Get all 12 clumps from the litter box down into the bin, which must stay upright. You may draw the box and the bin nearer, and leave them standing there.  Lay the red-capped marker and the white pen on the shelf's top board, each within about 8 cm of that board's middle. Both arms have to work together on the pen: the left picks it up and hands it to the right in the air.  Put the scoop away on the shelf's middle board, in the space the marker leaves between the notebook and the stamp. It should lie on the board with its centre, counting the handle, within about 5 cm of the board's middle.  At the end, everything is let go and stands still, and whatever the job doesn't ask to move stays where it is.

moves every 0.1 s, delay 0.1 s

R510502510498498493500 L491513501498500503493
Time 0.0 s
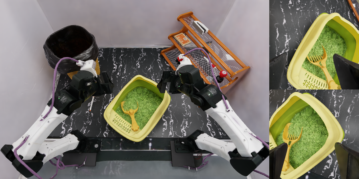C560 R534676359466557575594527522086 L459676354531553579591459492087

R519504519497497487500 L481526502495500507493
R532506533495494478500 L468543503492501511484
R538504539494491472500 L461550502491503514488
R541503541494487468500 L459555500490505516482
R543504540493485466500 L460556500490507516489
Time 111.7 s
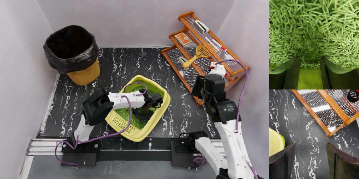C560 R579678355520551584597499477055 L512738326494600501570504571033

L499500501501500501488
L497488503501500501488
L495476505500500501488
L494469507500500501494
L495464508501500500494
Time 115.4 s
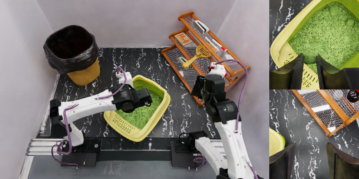C560 R579678355520551584597499477055 L481685342488567573598495521024

L450414552536504506500
L448422555533504505500
L447431558530505506500
L447444564526506505500
L451453567522510504500
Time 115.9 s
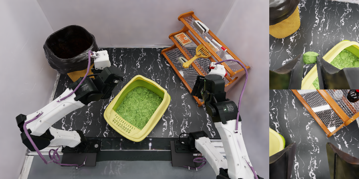C560 R579678355520551584597499477055 L457660363484536592598494519024

L456463569518515503500
L461469570515519502500
L464475570514522501500
L466479571513523501500
L467485571511524501500
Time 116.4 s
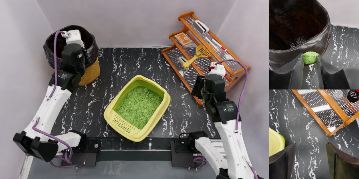C560 R579678355520551584597499477055 L430652386481525595598496521024

L466484569511524500500
L470479560512523500500
L474477551513522500500
L487475538513520501500
L495473528513517501500
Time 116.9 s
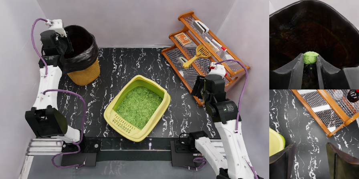C560 R579678355520551584597499477055 L405660412494529595599494509024

L506471517512514502500
L511469510512511502500
L511470507512509502518
L510473505511507502518
L508474505511506502514
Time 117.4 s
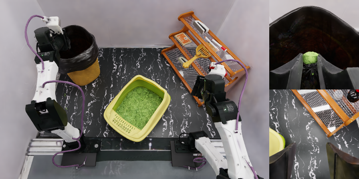C560 R579678355520551584597499477055 L404659417502528596600493500033

L507474505511505502500
L506476505510504501500
L504479503508503501500
L503484502506502501500
L501490501504501501500
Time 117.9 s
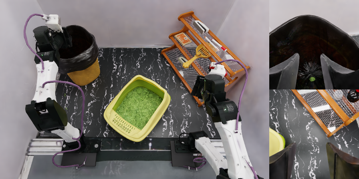C560 R579678355520551584597499477055 L405655419507521598600494495041

L500496499
L500500498
L500502498
L500503498
L500503498
